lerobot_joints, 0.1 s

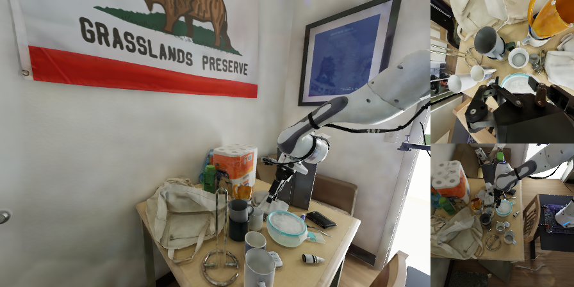R joints -3 21 -5 -115 37 136 128, 624 -23 167, 15 37 -92, 30 -90 -31, 79. Camera 262 582 563, 77 -60 -20, -61 -79 2
{"j1.pos": -3.4, "j2.pos": 21.0, "j3.pos": -5.1, "j4.pos": -115.2, "j5.pos": 36.6, "j6.pos": 136.5, "j7.pos": 127.8, "grip.pos": 90}

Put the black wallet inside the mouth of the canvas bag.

{"j1.pos": -3.2, "j2.pos": 17.0, "j3.pos": -7.5, "j4.pos": -122.2, "j5.pos": 35.4, "j6.pos": 141.9, "j7.pos": 129.4, "grip.pos": 100}
